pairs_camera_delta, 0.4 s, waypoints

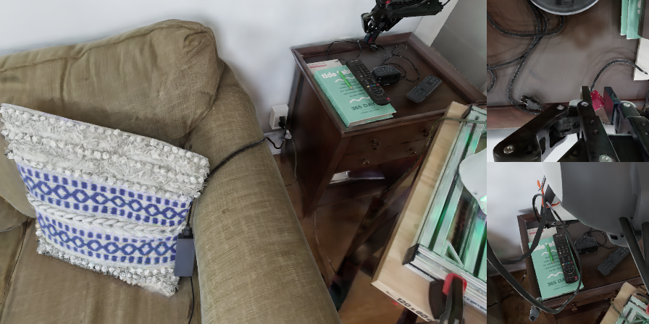R 427 -419 891, -3 41 91, -99 13 -9, 19. Camera 593, 0 -57 -82

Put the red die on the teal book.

position x=-39 y=+99 z=-85 rotation rx=+1.7 ry=+15.6 rz=+23.3 grip=-19
